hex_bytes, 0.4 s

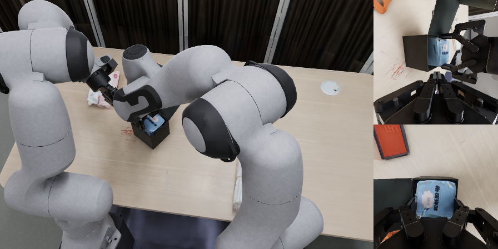R -137 1001 654, 3 100 -2, -65 0 -76, 69. L -228 973 676, 64 53 -56, 40 -85 -35, 2. Camera 1106, -1 85 53, 100 1 0

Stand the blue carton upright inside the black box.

7CC7FA7FF7F38AB7FD4E5800800800800800800FEA
